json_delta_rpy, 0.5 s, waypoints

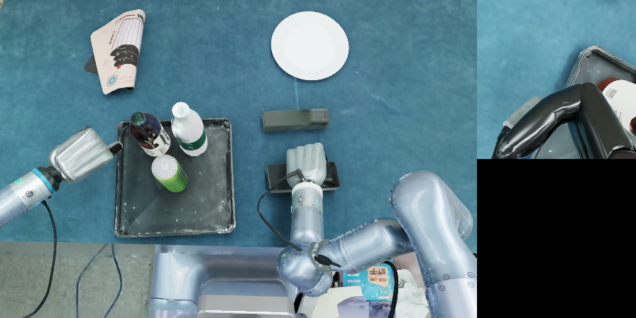R 346 -126 38, -13 16 -98, 99 11 -12, 59, tips -35 90 119, -48 139 134, -49 80 93, -60 80 76, -71 82 58. L 371 340 79, 22 -4 -97, 51 -85 15, 32, tips 16 86 123, 36 116 149, 41 67 105, 50 71 82, 66 73 70. Camera 160 12 866, 26 2 -97, 5 -100 -1

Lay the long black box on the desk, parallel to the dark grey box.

{"right": {"position": {"x": -2.1, "y": -0.5, "z": -7.2}, "rotation": {"roll": -0.1, "pitch": -0.1, "yaw": 0.0}, "grip": 0.89, "thumb": {"thumb_x": -2.0, "thumb_y": -5.0, "thumb_z": 4.5}, "index": {"index_x": 1.4, "index_y": 11.9, "index_z": -0.2}}, "left": {"position": {"x": 0.0, "y": 0.0, "z": 0.1}, "grip": 0.30, "thumb": {"thumb_x": 0.1, "thumb_y": -0.2, "thumb_z": 0.4}, "index": {"index_x": 0.0, "index_y": 0.4, "index_z": 0.1}}}
